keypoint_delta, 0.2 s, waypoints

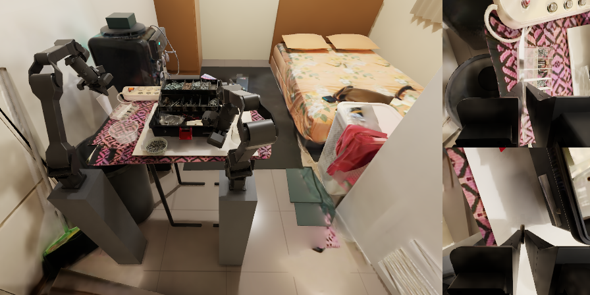R -11 585 642, -25 96 14, 31 -6 95, 4. L -572 535 917, 32 94 13, 93 -28 -24, 1. Camera 628, 0 70 71, 100 0 0

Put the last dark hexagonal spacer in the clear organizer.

R500488499501499504499499495 L500500500496501501504499499
